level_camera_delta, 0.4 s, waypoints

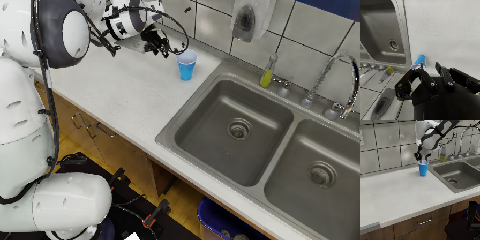R -73 725 803, 33 93 14, -81 20 55, 46. Camera 1098, 0 83 56, 100 0 0

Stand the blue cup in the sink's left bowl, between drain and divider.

R523509541494503513499
